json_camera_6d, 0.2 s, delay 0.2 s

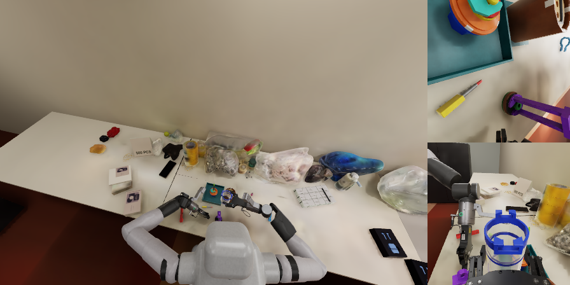R 84 367 1064, -91 -17 38, 38 -73 58, 62. L -39 537 1153, 60 65 46, 71 -17 -68, 0. Camera 1269, 2 -65 -76
{"right": {"position": [0.084, 0.367, 1.064], "rotation": [-0.179, -0.668, -0.723, 0.375, -0.725, 0.577], "gripper": 0.062}, "left": {"position": [-0.039, 0.537, 1.153], "rotation": [0.365, -0.737, 0.569, 0.713, -0.172, -0.680], "gripper": 0.000}}

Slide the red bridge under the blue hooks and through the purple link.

{"right": {"position": [0.063, 0.397, 1.044], "rotation": [-0.213, -0.655, -0.725, 0.187, -0.755, 0.628], "gripper": 0.051}, "left": {"position": [-0.039, 0.538, 1.153], "rotation": [0.365, -0.737, 0.569, 0.713, -0.171, -0.680], "gripper": 0.000}}
